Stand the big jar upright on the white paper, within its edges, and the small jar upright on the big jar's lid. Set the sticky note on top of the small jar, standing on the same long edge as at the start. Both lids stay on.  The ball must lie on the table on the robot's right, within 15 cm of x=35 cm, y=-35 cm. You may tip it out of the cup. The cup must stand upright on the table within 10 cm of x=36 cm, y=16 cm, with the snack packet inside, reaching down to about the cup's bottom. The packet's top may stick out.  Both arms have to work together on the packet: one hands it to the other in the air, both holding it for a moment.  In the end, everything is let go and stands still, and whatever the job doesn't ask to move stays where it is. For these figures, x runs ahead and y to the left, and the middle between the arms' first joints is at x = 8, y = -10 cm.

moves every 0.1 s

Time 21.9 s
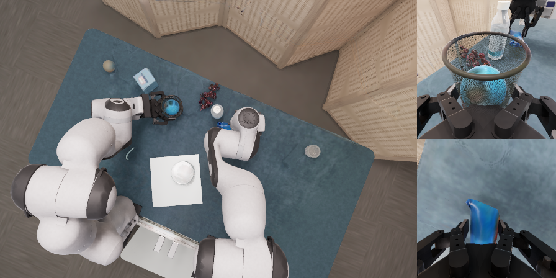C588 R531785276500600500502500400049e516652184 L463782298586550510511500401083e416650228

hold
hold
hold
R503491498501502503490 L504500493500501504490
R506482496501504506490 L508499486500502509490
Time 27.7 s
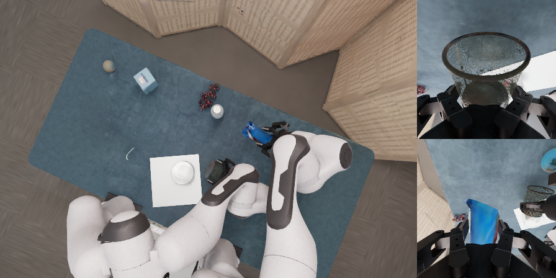C588 R549738264454587520461500408049e523637155 L504781229439574528456498410083e454656187

L486487526489503487490
L486490523488504486490
L485491522488504487490
L482493521488503487490
L480494519488503486490
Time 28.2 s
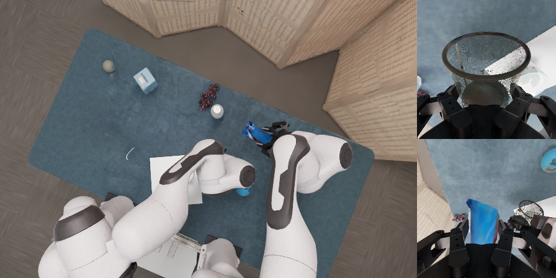C588 R549738264454587520461500408049e523637155 L495774244463592512448490415083e434643194

R491503500 L478497517488504486490
R482507500 L476498516488504486490
R472511500501501501490 L476499515488503486490
R469512499 L476499514488503486490
R469512498 L474500513488504486490
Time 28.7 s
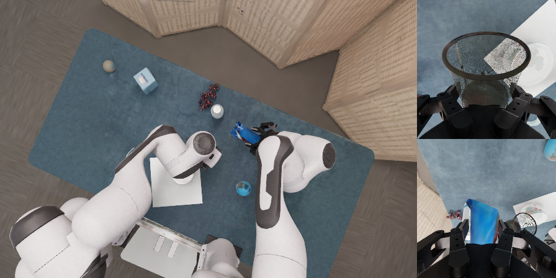C588 R537743264453586520461499408049e521637154 L482773253487599493439487422083e419638197

R469512499501500501490 L474501513488504486490
R468512500 L474501514488504486490
R469512499 L474500514487504486490
R469512499501501500490 L475500513487503486490
R469512499 L475500513488503486490
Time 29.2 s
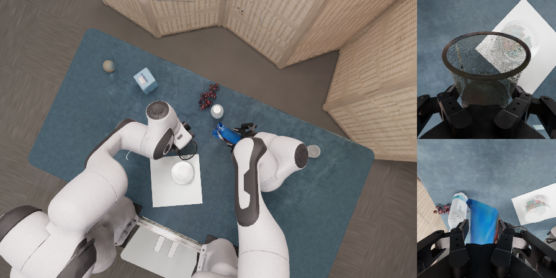C588 R520749264452585520461499408049e518636154 L467773260511595471431486429083e413637201

R470512499501501501490 L475503512488504486490
R469512499 L475504511488504486490
R469513499 L476506510488503486490
R469514500501501501490 L477508508488503486490
R469514500 L477511505488504486490
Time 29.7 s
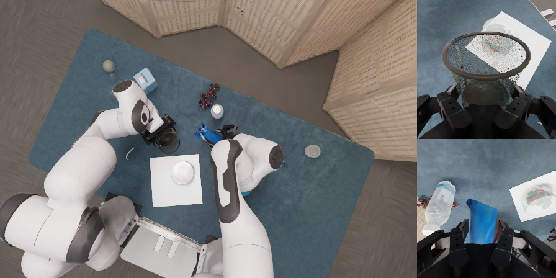C588 R504756263450584521460499408049e515637155 L453776264530581450423490437083e415641212

R470513500 L477513505488504486490
R470513500501500501490 L477515501488504486490
R469513500 L477518499488503486490
R471513500 L477520498488503487490
R470513500 L478520499488504487490
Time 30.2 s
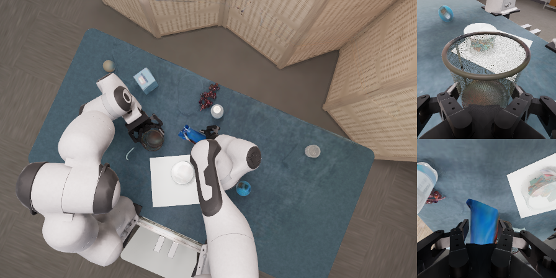C588 R487762263448583521461499408049e512638160 L439785262544558432417497444083e418653231

R469513500501501501490 L485520501492503490490
R470514500 L491521502495501493490
R475512500 L498516501498500497490
R479509501501500500490 L501511501
R490504501 L502506502500500500514
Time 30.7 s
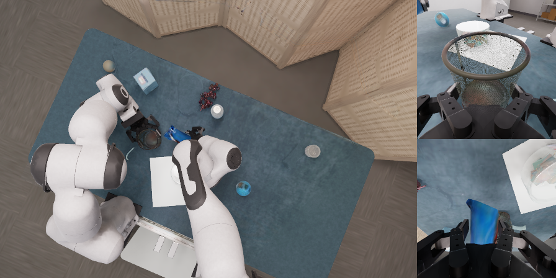C588 R474768263447582522461499408049e509640164 L436793262547549427416500446083e418663241

R499502500 L501503502
R503500500 L500503503
L499504504
L498504505
L498503506
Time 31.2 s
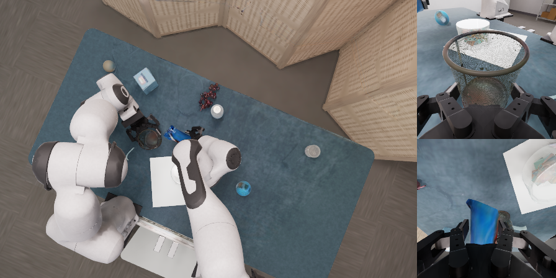C588 R474768263447582522461500408049e509640165 L435795263547550427416500446085e418665242

L497501508
L496501508
L492500511
L491499514
L488494519
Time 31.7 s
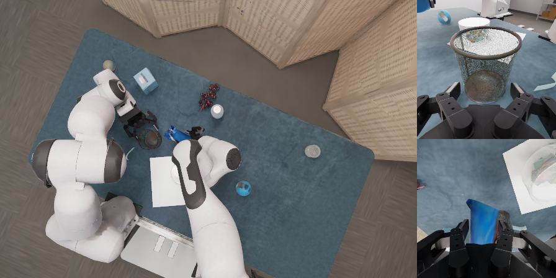C588 R474768263448582522460500408049e509640165 L432794268547550427416500446085e417666244

L488491520
L492493513
L495492508
L497491504
L497488506
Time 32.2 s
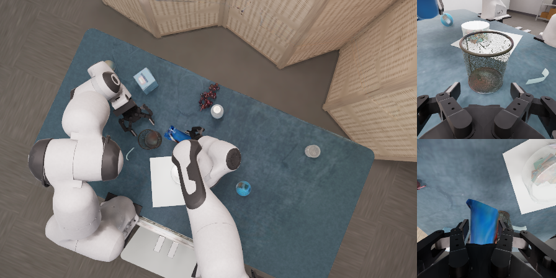C588 R474768263448582522460500408049e509640165 L429789274547549427416500446085e415667245

L497489506
L498495503
L498496503
L499495503
L498492504
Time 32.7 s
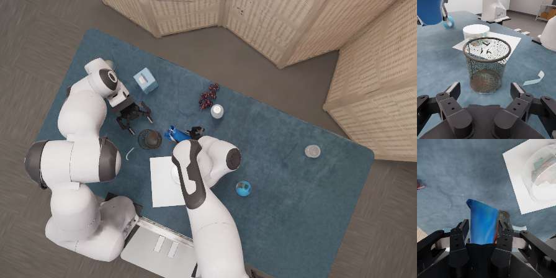C588 R474768263448582522460500408049e509640165 L428786275547549427416500446085e414665244

L498493503
L498494502
L499497501
hold
hold
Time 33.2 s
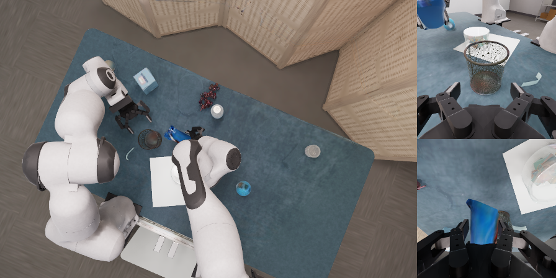C588 R474768263448582522460500408049e509640165 L427784276547549427416500446085e413664243

hold
L503493506501497501493
L505486512501494501493
L508476518501491501500
L509473519501489501500
L513472515501487501500
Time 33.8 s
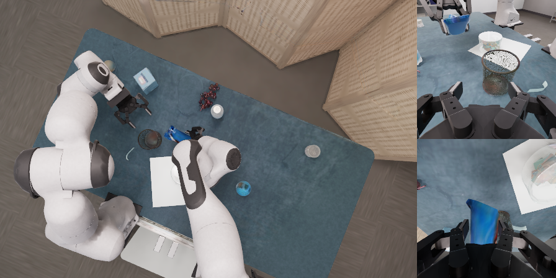C588 R474768263448582522460500408049e509640165 L430774283556551435425499434078e411659239

L516472509501487501500
L520475499502487501500
L522476494502487502500
L523478486502487501500
L522479484502487501500
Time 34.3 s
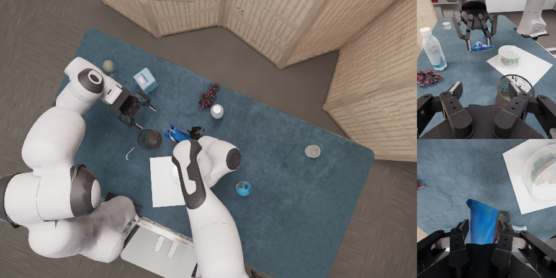C588 R474768263448582522460500408049e509640165 L441760282568554451442499419078e407646224

L522481483501488501500
L523481483501489502500
L524483483501489502500
L524486482502489501500
L524498484501493500500
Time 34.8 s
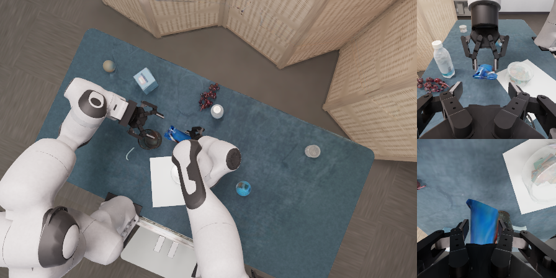C588 R474768263448582522460500408049e509640165 L453751272575556465458500409078e401637205

L521508488501496501500
L518512494
L514509496
L510506497
L508507498
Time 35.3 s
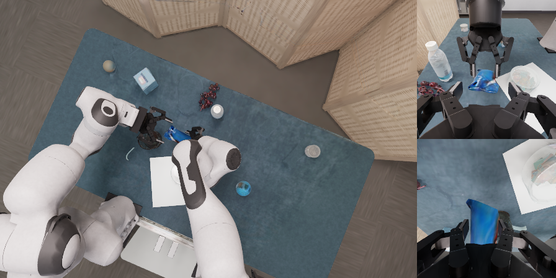C588 R474768263448582522460500408049e509640165 L460755269575557467460500408078e402636203

L508507498
L506505499
L505505499
L506504498
L507505498
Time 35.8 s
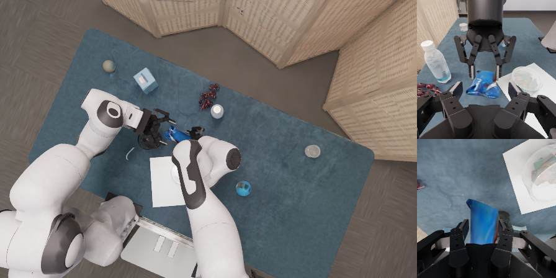C588 R474768263448582522460500408049e509640165 L463758267575557467460500408078e403637204

L505504499
L501502501
hold
L500500501500500500460
L500500501500500500460
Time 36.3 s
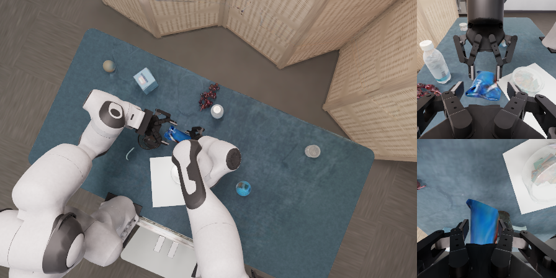C588 R474768263448582522460500408049e509640165 L464758267575557467460500408074e404637205

L500500500500500500460
L500500500500500500460
L500500499500500499460
R499499501 L500500499500500499460
L500500499500500500460
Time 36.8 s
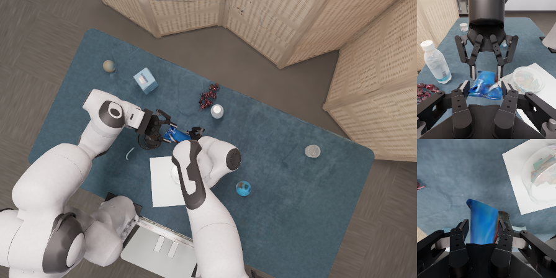C588 R474768263448582522461500408049e509640164 L464758268576557468461500408054e404637205

L501500499500500500460
hold
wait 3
R500499501500501501529
R500499501500500501529
R500499501500500501529
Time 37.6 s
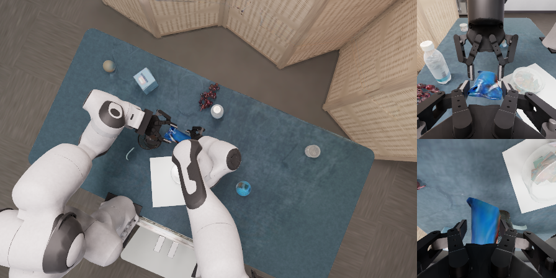C588 R474768264447582523460500408061e509640164 L464758267576557467460500408054e404637205

R500500500500499500522
R506494496500500499513 L499500502
R510487494500500499506 L499499502
R519480492 L495496501502504502490
R525481491499499499500 L492493501505508504490
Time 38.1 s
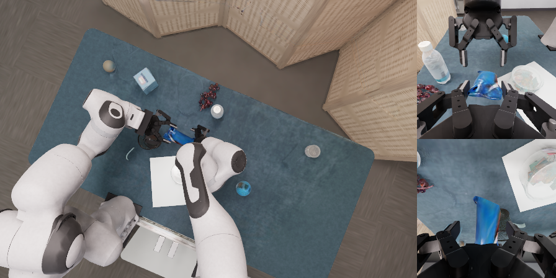C588 R479762262448582523460501408079e510638159 L463758267573559466457502410054e403637204

R532493493498499497500 L488489501507512506490
R532502495497499497500 L486488500508514507490
R532508496497500496500 L485488500509515508490
R533507497498500496500 L485487501509515507490
R532505497498500496500 L485487500508515507490
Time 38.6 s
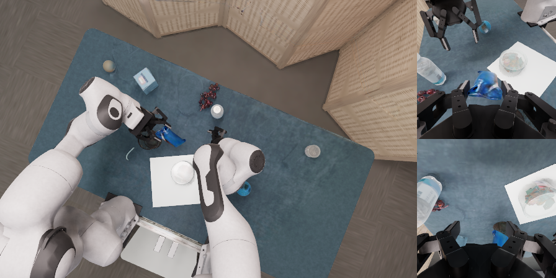C588 R496762260453586521460500409079e513637156 L456751268556573460434509425054e400635198

R532506496498499497500 L484488500508515508490
R533506496498499496500 L485488501509514508490
R533506497498499496500 L485488500509514507490
R532506498498499496500 L484489500509515507490
R532506498498500497500 L484490501509515508490
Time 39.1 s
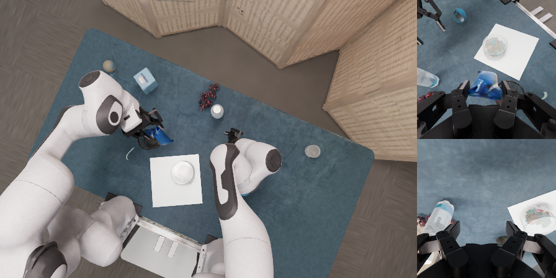C588 R514765258459590518460500408079e516637157 L448745268534586461415510448054e396634191

R533507498498500497500 L485490502509515508490
R532506497498499496500 L484490501509515507490
R532506498498499496500 L482492501508514507490
R532506498498500496500 L482494501509514508490
R533506498498500497500 L481501500509515508490
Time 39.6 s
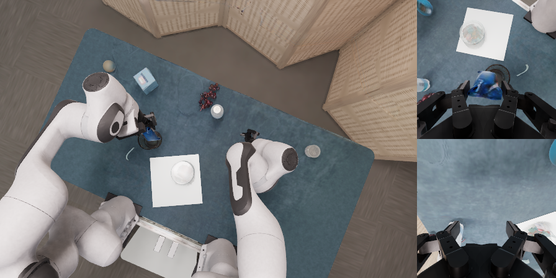C588 R531768257466593515459500409079e520638160 L439741269512595470403505475054e393633185

R533506497498499496500 L481506501509515507490
R533506498498499496500 L485519499506510505490
R533506498498499496500 L490529498504505503490
R532506498498499497500 L496536497502503501490
R533506498498500497500 L499536499
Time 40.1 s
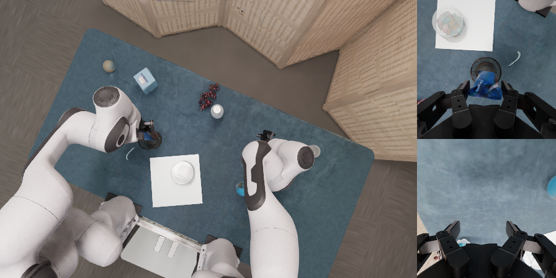C588 R549770256472595512460500408079e524640164 L434753268503597477401500488054e394633185

R533506497498500496500 L501534499
R533506497498499496500 L501534498
R532506498498499496500 L501531497
R532506498498499497500 L501526498
R532507498498499497500 L501518499
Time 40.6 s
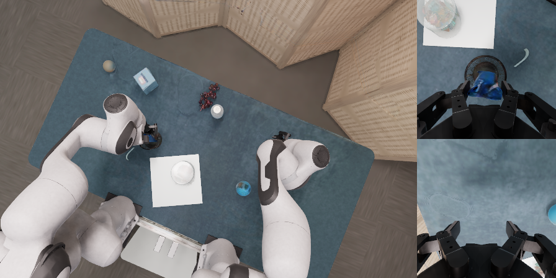C588 R567773254479597509460500408079e529643168 L434768267503597477401500489054e399634193

R533506498498500497500 L500513500
R534506498498500496500 L500506500
R533506498498499496500 L500502501
R532506498498499496500
R532506498498499497500
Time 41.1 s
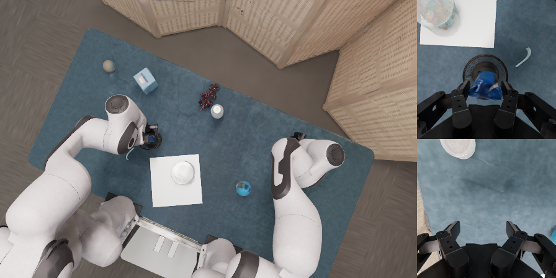C588 R584776253486599507460500408079e533647172 L434771267503597477401500488054e400634194

R533506498498499497500
R533506498498500497500
R533506498498500496500
R532506498498499496500
R533506498498499496500
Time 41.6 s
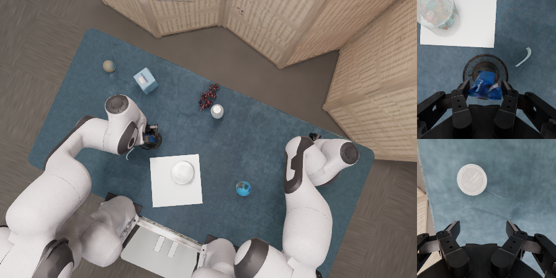C588 R602778252493600504460501408079e539651176 L434771267503597477401500489054e400634194

R532506498498500497500
R519504499
R515503500499499499500
R514503499499499498500
R518504498498500498500
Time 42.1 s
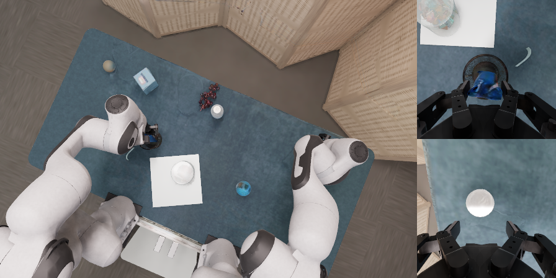C588 R612780251497600502460500408079e542655179 L434771267503597477401500489054e400634195

R515504499499500498500
R507502501
R505502500
R507503499499499499500
R509503499
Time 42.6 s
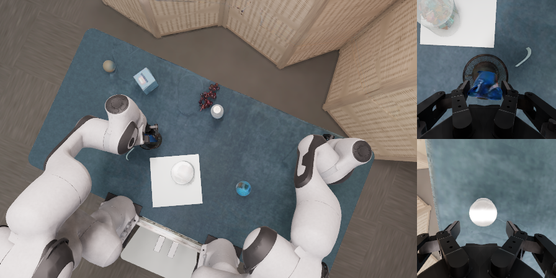C588 R617781251499600501460500408079e544657181 L434771267503597477401500489054e400634195

R508502499
R507502499
R507502499499500499500
R504502500
hold
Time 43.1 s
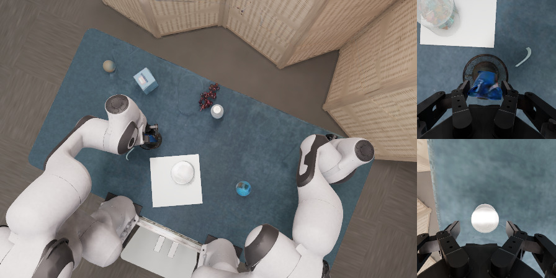C588 R620781250500600500460500408079e545658181 L434771267503597477401500489054e400634195

hold
hold
hold
hold
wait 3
R499508500 L500500500500500500519
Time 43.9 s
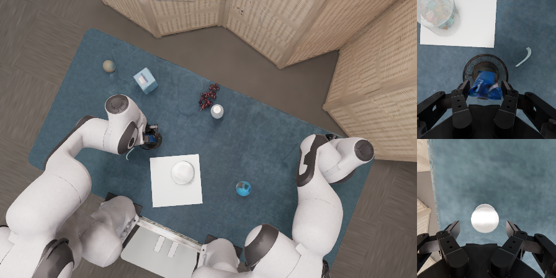C588 R620782250500600499460500408079e545658182 L434771267503597477401500489054e400634195

R498516499 L500500500500500500519
R498527499 L500500500500500500519
R498530500 L500500500500500500512
R499523501 L500490500
R500516501 L500481500
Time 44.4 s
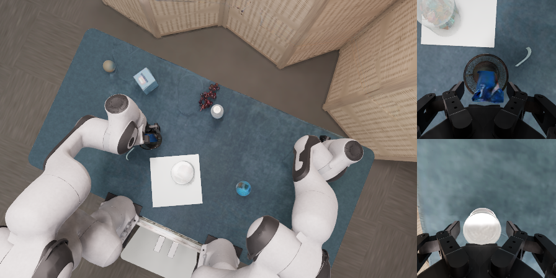C588 R619794250501600499460499408079e547663186 L435769267503597477401501489073e399634193

R500510502 L498470498
R500510501 L496467497500501501500
R500506501 L486477490500507501460
L477489483499513501460
R500498501501500501460 L470500479499516501460
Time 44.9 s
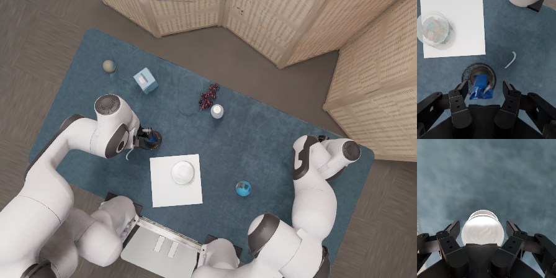C588 R619797250501600499460500408077e548665187 L429758263500597476400500503055e392633183

R499499500501500501460 L470502480500516501466
R499500500500500501460 L473505482500517501475
R499500500500500500460 L475510482500517500484
R499499501500500500460 L479520487500517501493
R500499500500500500460 L483526489500518501500
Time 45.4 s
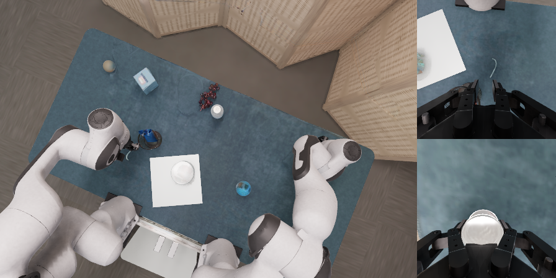C588 R619797250500600500460500408054e548665186 L416764254491597477406500535025e387634177

R500493500500500500460 L486531491500517501500
R500487500500500500460 L488529494500515500500
R500488499 L492518497500509500500
R500488498 L494514497500508500500
R500489499 L494514497500509501500
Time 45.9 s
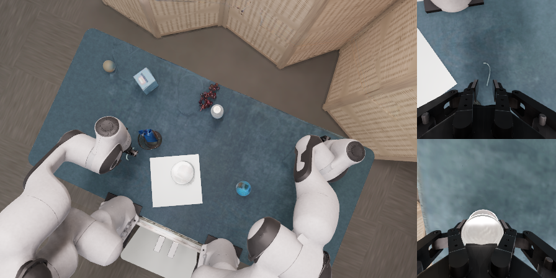C588 R619792250500600500460500408054e547662184 L412775251486597479416500555026e390634183

R500486500 L493517496500508501500
R499487499 L495514497500507500500
R500494498 L497506500500503500500
R500496499 L497505498500503500500
R500495500 L497506499500504500500
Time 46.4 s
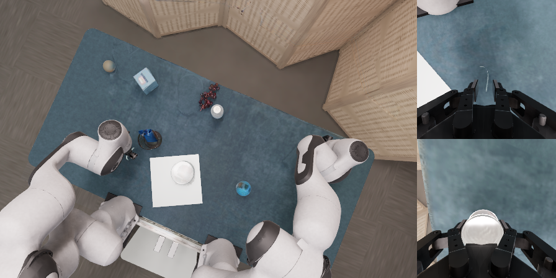C588 R619787250500600500460500408054e546660183 L410781250484597480422500563026e393634187

R500494500 L497508498500504500500
R500494499 L497507498500503501500
R500495499 L497506499501503501500
R500494499 L497506499501503500500
R500496499 L498505499
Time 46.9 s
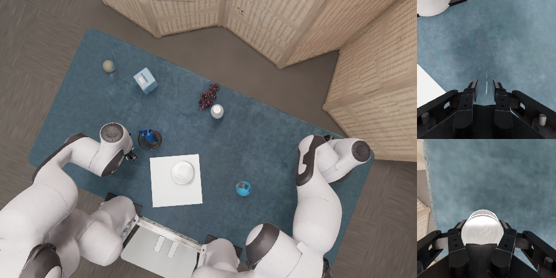C588 R619784250500600500460500408054e546659182 L409784249483597481426500567026e394634189

L498502499
hold
hold
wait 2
R491499499 L499508501500501501500
R481497497 L498517502
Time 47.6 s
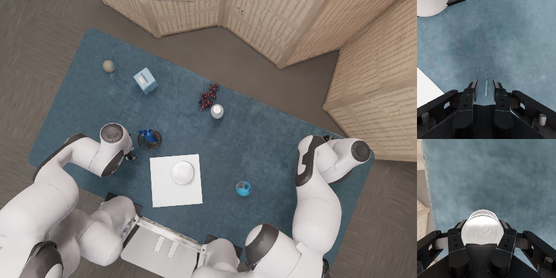C588 R618784250500600500460500408054e545658182 L408785249483597481426500567026e394634190

R470495495 L499522502
R467493494 L500520502500501500500
R467494493 L501513501
R467495493 L501512501
R467495493 L501507501
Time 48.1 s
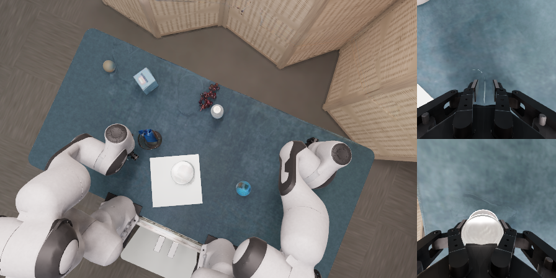C588 R600781247500600500460499408054e537650176 L408794250482596481427500568026e401636201

R467494494 L501503500
R468493494 L502499500500500499475
R468494494 L501499500500500499475
R467495493 L501499499500500500479
R467495494 L500500499500500500488
